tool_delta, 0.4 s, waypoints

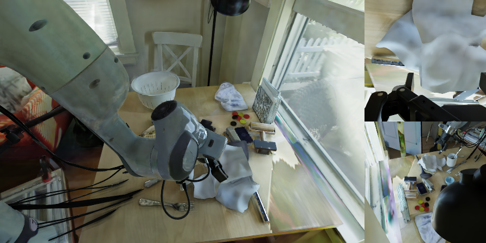R 126 561 362, 51 85 11, -22 0 98, 88. Camera 706, -1 69 73, 100 2 0

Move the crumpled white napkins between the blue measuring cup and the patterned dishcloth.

R496491589502502503500
